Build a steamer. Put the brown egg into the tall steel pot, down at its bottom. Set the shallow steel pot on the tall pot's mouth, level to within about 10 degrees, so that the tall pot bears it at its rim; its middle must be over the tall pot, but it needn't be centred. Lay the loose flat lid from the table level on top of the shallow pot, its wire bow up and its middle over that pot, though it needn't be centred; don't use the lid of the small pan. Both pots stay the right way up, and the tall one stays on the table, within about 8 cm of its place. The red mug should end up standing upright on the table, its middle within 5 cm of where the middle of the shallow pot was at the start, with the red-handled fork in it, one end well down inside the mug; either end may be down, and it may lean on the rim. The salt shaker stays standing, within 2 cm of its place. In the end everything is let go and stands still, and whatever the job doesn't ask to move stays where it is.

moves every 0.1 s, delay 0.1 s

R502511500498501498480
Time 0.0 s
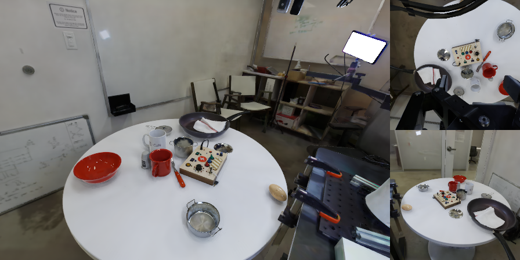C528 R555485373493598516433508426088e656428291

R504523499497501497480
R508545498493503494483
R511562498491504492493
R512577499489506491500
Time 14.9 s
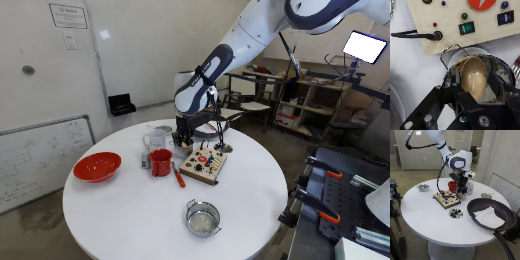C528 R493615422500600500435500424051e567478364

hold
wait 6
R502489498
R504478497
R504461497
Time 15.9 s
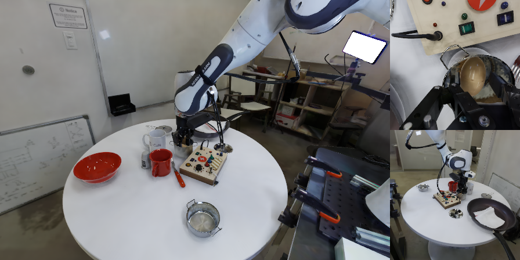C528 R493614422500600500435500424052e568477364

R504447497
R505447492
R507451486499499499500
R510465466499497499482
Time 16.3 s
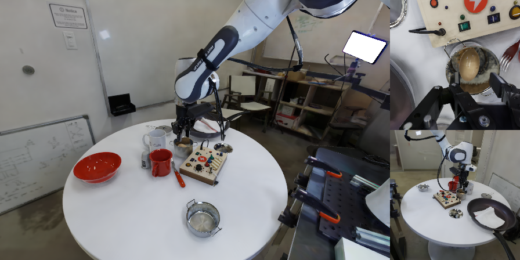C528 R492601422499600501435500424052e570468362

R513477448498496499482
R515489430499494499485
R513496420499493500495
R514501415500493500500
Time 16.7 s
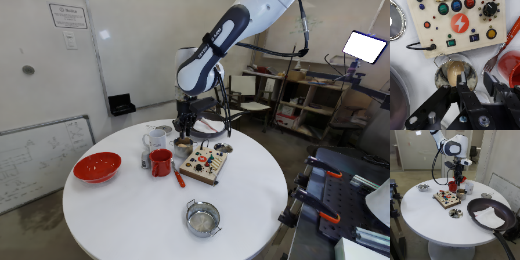C528 R495594409501600500439501421034e572458355

R515504414500493501500
R515505416500493501500
R516505417500493502500
R515505419500493502500
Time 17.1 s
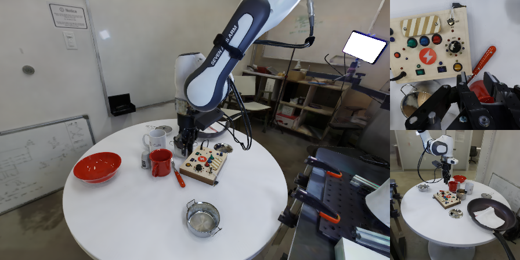C528 R499597382502600500445501417034e573450346

R514505419500493502500
R513505419500493502500
R512505419500493502500
R510505421500493502500
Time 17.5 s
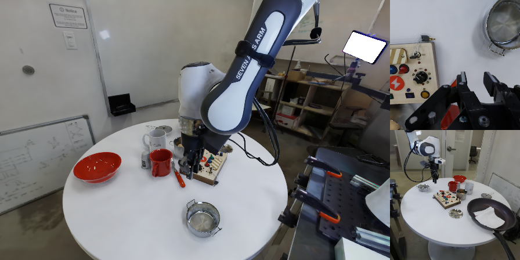C528 R504600356502600500451501413034e572446337

R509505423500493502500
R506504433500494502500
R504503442500495502500
R500501458500496502500
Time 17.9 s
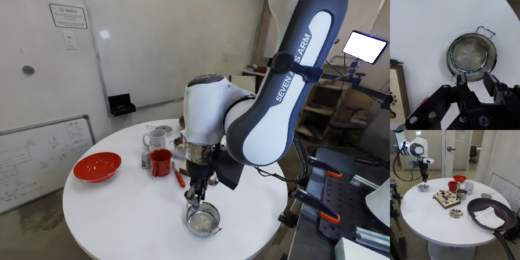C528 R508603334503600500457501410034e571444328

R498500471500497503500
R494498487
R493497497
R491497502
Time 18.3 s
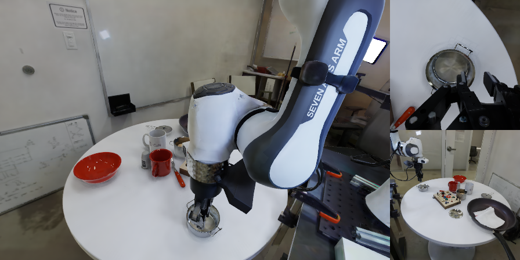C528 R511604321502600500460501408034e570444322

R490496503
R490497502
R490497502
R491498502
